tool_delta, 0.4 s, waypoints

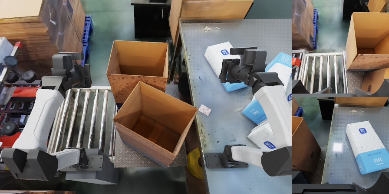R 376 659 465, -4 67 74, 100 -1 7, 52. L -284 678 446, 6 70 71, 100 -3 -6, 53. Camera 1212, 0 88 48, 100 0 0

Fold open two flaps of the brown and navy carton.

R468437495523485492448 L471565497474486502451
